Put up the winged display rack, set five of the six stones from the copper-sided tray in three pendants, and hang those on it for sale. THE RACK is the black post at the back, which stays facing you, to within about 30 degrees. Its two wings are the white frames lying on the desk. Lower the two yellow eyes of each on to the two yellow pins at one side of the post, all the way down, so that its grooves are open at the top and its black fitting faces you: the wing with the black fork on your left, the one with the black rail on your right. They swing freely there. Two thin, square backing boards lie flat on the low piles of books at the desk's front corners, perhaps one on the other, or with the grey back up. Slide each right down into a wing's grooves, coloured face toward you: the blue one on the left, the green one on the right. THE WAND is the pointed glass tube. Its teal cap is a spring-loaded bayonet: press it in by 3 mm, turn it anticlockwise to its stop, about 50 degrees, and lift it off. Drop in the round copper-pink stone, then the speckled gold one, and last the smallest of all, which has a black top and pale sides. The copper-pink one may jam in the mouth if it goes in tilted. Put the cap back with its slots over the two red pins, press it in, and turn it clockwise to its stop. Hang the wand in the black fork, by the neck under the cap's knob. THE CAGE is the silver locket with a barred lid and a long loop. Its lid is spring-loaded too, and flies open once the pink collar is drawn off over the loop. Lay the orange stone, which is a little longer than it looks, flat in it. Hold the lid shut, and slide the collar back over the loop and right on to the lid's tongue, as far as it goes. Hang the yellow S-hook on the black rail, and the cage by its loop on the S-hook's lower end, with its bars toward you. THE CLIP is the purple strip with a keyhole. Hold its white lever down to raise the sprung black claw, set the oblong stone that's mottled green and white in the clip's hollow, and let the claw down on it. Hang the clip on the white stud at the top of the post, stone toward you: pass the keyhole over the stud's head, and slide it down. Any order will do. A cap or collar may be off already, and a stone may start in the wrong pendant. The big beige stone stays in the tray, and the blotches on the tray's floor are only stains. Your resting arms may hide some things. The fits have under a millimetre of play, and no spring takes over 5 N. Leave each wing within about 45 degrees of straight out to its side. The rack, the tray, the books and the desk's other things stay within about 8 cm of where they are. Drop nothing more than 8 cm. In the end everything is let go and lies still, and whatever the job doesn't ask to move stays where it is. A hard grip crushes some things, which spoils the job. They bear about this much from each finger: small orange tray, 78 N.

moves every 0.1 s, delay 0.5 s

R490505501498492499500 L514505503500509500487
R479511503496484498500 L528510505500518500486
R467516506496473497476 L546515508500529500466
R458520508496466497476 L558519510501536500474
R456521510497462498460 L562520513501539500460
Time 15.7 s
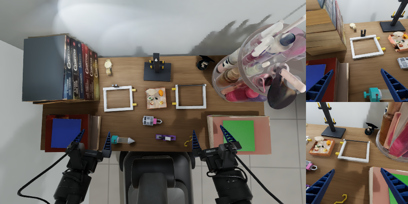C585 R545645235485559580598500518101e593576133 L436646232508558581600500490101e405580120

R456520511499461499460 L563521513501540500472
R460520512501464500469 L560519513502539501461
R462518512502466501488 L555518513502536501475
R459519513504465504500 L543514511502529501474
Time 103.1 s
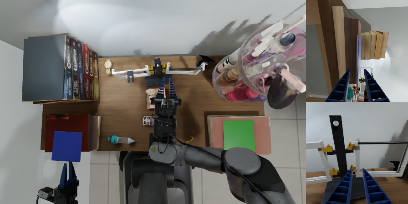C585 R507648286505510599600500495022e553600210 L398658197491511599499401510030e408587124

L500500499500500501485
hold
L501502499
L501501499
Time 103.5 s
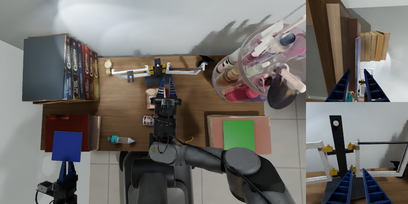C585 R507648286505510599600500495022e553600210 L397658202491510599499401510023e407588125

hold
hold
hold
L501489499
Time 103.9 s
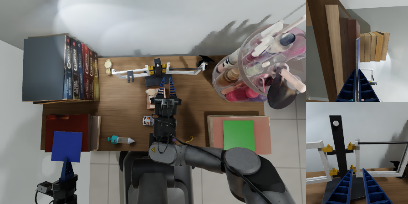C585 R507648286505510599600500495022e553600210 L397658202491510599500400510005e408587124

L501477499
L499471499500501500497
L499470501501501501497
L511467511501510510497
L523464519502520518497
L534462528503528524497
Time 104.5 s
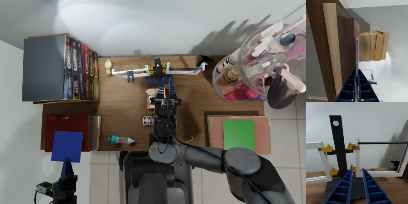C585 R507648286505510599600500495022e553600210 L398655202491511599500401511004e407585123

L541464533502533529497
L542467533502532528497
L541472530502530526497e469467524
L543475529502530526497
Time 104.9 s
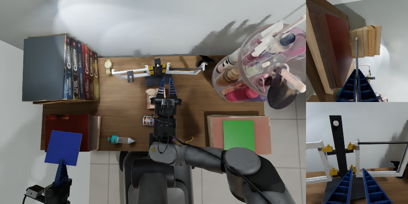C585 R507648286505510599600500495022e553600210 L401644204501511599511401511004e401573119

L543475531503531527497
L544475533503533527497
L545473535503533527497
L538475531503528522497
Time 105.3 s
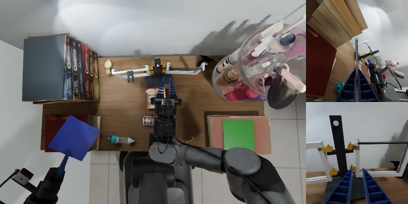C585 R507648286505510599600500495022e553600210 L418632217539519590551414496004e386559126

L531478525502523518497
L522484520501517514497
L520486516502515511497
L515489513502512509497
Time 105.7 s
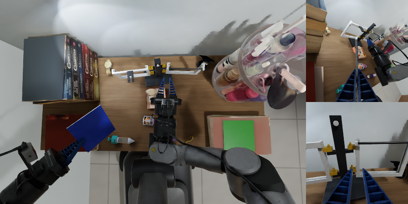C585 R507648286505510599600500495022e553600210 L435624230563541567573440467004e375545144

L513488514503511508497
L512487515503511508497
L512488513502510508497
L514488515502512510497
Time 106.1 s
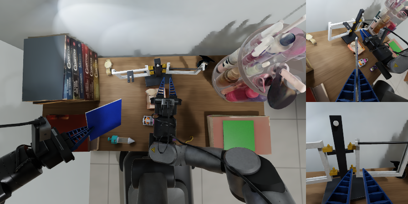C585 R507648286505510599600500495022e553600210 L445617239567557547573458446004e371530169

L516487518502514512497
L518482525503518515497
L520480528502520516497
L522473538502523519497
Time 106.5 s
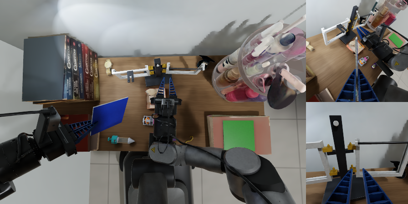C585 R507648286505510599600500495022e553600210 L449614244567563539569466436004e372529176

L523470543502525521497
L523466546503525520497
L519469544502524520497
L515472543502521519497
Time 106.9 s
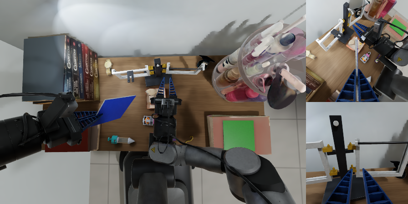C585 R507648286505510599600500495022e553600210 L455610251560576525559479422004e374535188

L513474542501519518498e570469541
L511488540500512512498e561474527
L510499538500505506498
L505512524
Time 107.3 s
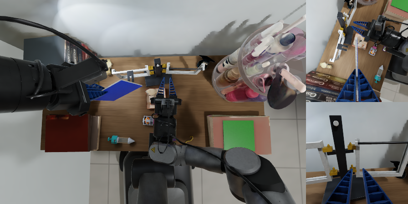C585 R507648286505510599600500495022e553600210 L462600268541591509533494406004e390540215

L504516513
L501520506
L500522500e501499500
L500514497e499494499
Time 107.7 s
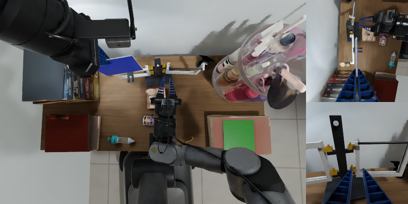C585 R507648286505510599600500495022e553600210 L466593286523597503511501401004e414533232

L497503498
L499498499
L500498499
L500499499
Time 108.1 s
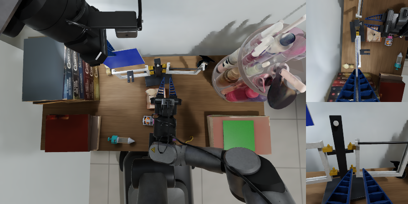C585 R507648286505510599600500495022e553600210 L468600291522597502510500401004e423535234

hold
hold
hold
hold
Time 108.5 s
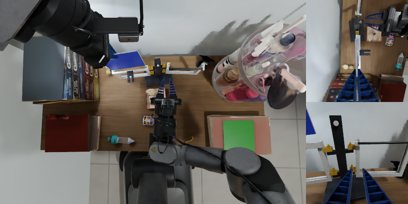C585 R507648286505510599600500495022e553600210 L468603291521598502510500401004e423533234

hold
L501501499
L501502499
L502503500
L502504501
L502506500e500493499
L501507500e499492499
L497505502
L498504501
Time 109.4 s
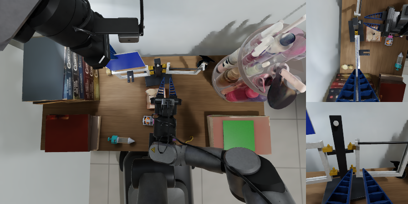C585 R507648286505510599600500495022e553600210 L468603291521598502510500400004e423533234

L499503500
L498503500
L499503501501500501497
L501503501501500502497e507493500
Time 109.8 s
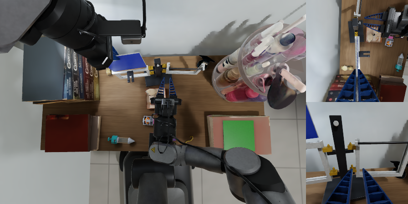C585 R507648286505510599600500495022e553600210 L469605291521598502510499400004e424532234

L502503501500500503497e511492501
L502502501500500504497
L503502501500500504497
L503503500500500504497
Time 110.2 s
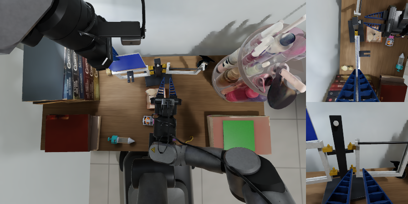C585 R507648286505510599600500495022e553600210 L468606291521598502510500400004e424532234

L502502500
hold
hold
hold
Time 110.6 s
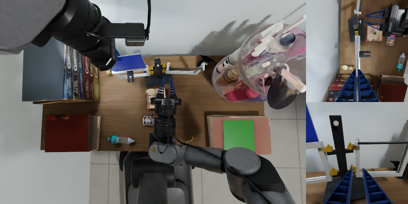C585 R507648286505510599600500495022e553600210 L469607291518598502510500400004e427530235

L500507501500500500507
L500513501
L500519500
L501520500
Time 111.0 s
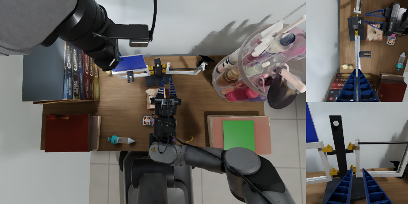C585 R507648286505510599600500495022e553600210 L470607291515599502510500400004e429530235

L501521500
L500521499
L500522499
L500522500
L500522500
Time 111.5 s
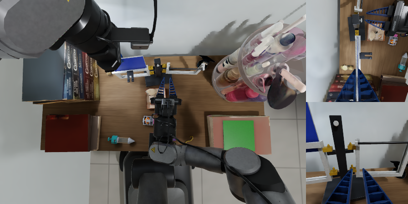C585 R507648286505510599600500495022e553600210 L470612291515599502510500400004e429533235

L500521500e504507501
L500521500e504507501
L500520500
L500516499
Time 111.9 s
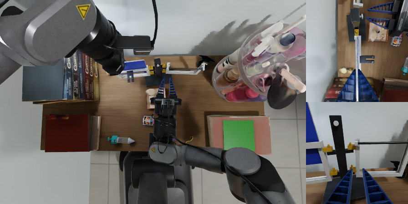C585 R507648286505510599600500495022e553600210 L470620291515599502510501400004e430537236

L500512499
L500506500
L500503500
hold
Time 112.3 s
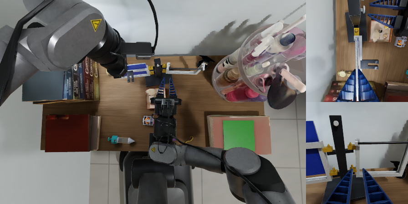C585 R507648286505510599600500495022e553600210 L470629291515599502510500400004e431540236

hold
L500501500500500499514
L500500500500500500511
L500500500500500500506
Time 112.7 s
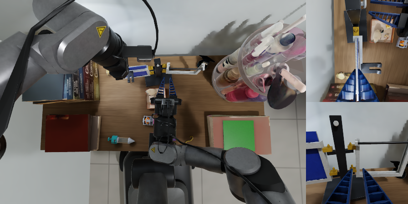C585 R507648286505510599600500495022e553600210 L470632291515599502510500400004e432542237

hold
hold
hold
R509501490494497495500 L500491500
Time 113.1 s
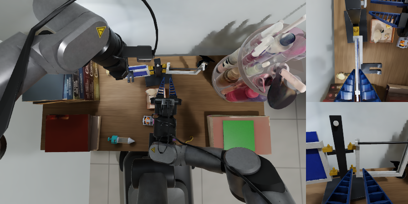C585 R507648286505510599600500495022e554600210 L470633291515599502510500400012e432542237

R519502479488494490500 L500482500
R534503466480490485500 L501477501
R541504456475487481500 L501477501
R546504456475485483510e571459496 L501486500
R544505458475485487510e565453491 L501495500
R549507460475486489522
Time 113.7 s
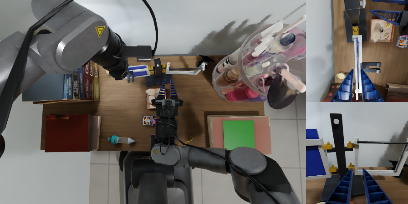C585 R509649283503515599600495498022e559598210 L470631291515599502509500400015e431541237

R549506463475486490517
R550503467478486493520
R546500469480487496512e536436473
R547499470482488499508e530440465
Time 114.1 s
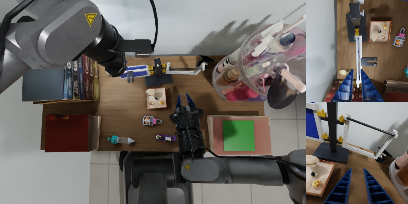C585 R526652267492548587593473523028e586584211 L470624291515599502509501400015e430537236

R544496473484489504500
R545496478487490506500
R543496484490491508500
R541497488493492510500
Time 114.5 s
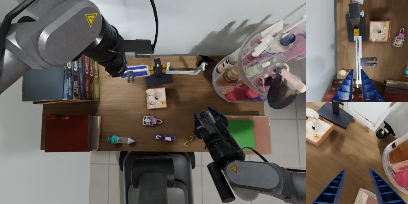C585 R545655251484577562581475553055e605559206 L470624291515599502509501400015e430537236

R540498491494492511500
R536501497497494512500
R531501505501496513500
R517502504501499508500
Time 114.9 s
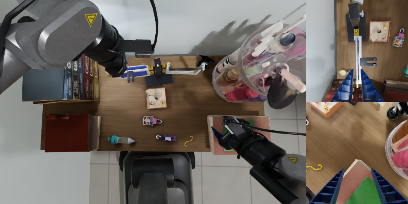C585 R561654239468587539571495570059e614539194 L470624291515599502510501400015e430537236

R508504500
R498501500
hold
hold
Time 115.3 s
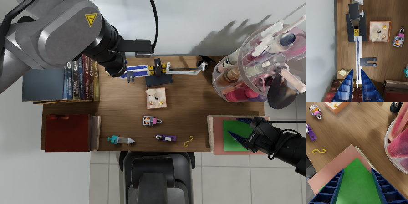C585 R574653238449581529561511578059e615535188 L470624291515599502510501400015e430537236

hold
R499507501
R499514500
R499513499
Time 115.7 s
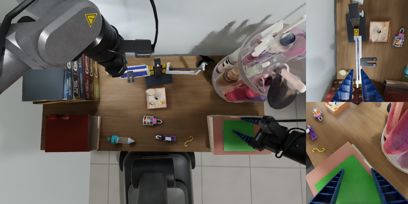C585 R578654238446579529561513578059e615539189 L470624291515599502510501400015e430537236

R500509499
R500505494
R500502488
R500500484
R501500483
R500501482
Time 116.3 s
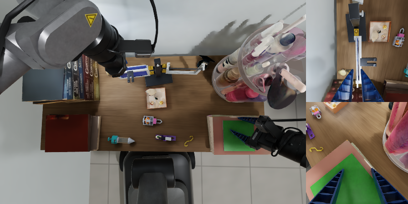C585 R577658238445579529561514578059e615542189 L470624291515599502510501400015e430537236

R500502481
R501501481
R501501480
R501502480
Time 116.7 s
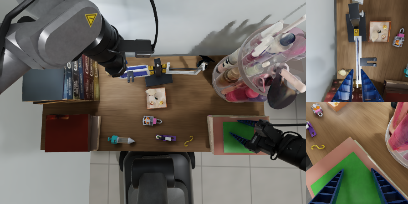C585 R577658234445578529561513578060e615541188 L470624291515599502510501400015e430537236

R501502481
R501502486
R501502492
R501502496
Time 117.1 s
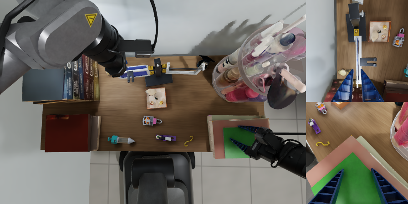C585 R577658228445578529561513579060e616540186 L470624291515599502510501400015e430537236

R501502496
R501502496
R501502496
R501502496
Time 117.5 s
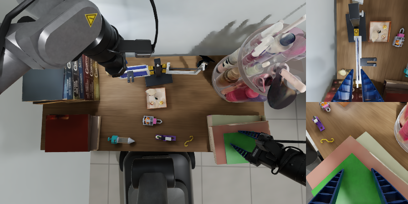C585 R577658224445578529561513578060e616539184 L470624291515599502510501400015e430537236

R501502496
R501502496
R501502496
R501502496
R501502496
R501502496
R501493497
R501485498
R501478484500508508500
R501474469500518516500
R506481451497527522500
R506487445496531527500
R505496450496532528481
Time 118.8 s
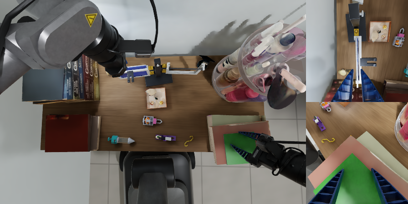C585 R577657223445579529561514578060e616537184 L470624291515599502510501400015e430537236

R503500459497531527481
R502503467497531527476
R503506471497531528486
R502508476498532528492e481544449
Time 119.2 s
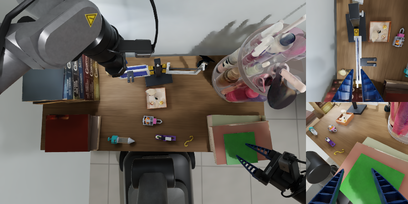C585 R578646211437562546575532558060e616537179 L470624291515599502510501400015e430537236

R502510478498532528500e472533432
R505510484499532526500
R508512488499532524500
R505519499499533526500
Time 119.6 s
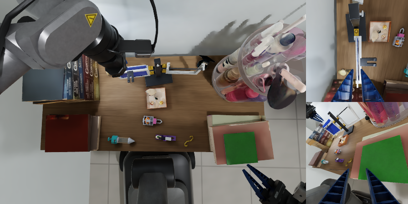C585 R580645197444539573573565521033e615555167 L470624291515599502510501400015e430537236

R505526507499535528500
R502522511500526522500e467522480
R500516512501517515500e474513483
R505507506500510506500
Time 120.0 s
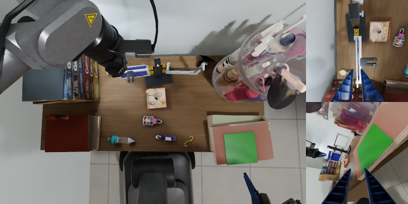C585 R581650190469524592542590490029e605570145 L470624291515599502510501400015e430537236

R502502502500503501500
R502499500
hold
hold
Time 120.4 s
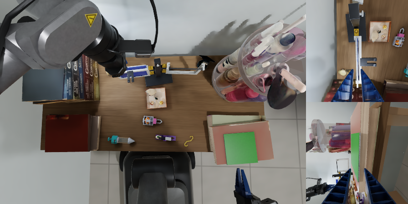C585 R582659192500521598501598479029e592579135 L470624291515599502510501400015e430537236

hold
R497502501500500500489
R494504502500500500489
R492506502500500500485
R491506501500500500490e486505492
R491506502500500500487e486504491
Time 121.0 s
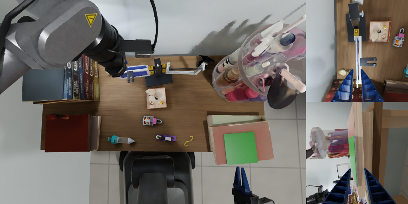C585 R582660193505522597497598478029e589581133 L470624291515599502510501400015e430537236

R497504501500501500492
R498502506
R498501509
R500500508e495500496
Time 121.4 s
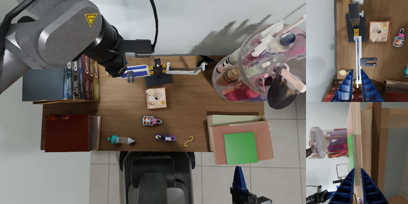C585 R580661194505522598497598479011e587582132 L470624291515599502510501400015e430537236

R501500507e493499494
R502500506
R500499506
R499499506
